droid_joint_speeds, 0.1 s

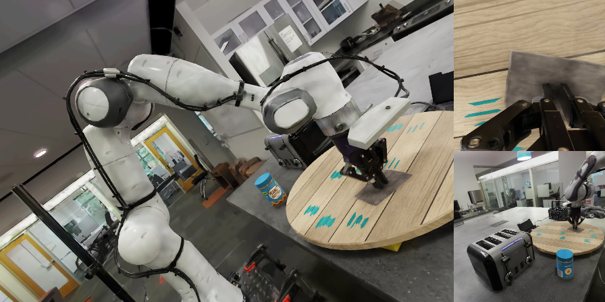R joints -11 15 -18 -128 11 141 -122, 478 -256 70, 0 4 -100, -99 10 0, 15. Camera 112 -680 432, 27 95 -15, 72 -30 -62

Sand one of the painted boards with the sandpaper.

[-0.02, -0.11, -0.03, -0.15, -0.04, 0.05, -0.03, 0.84]
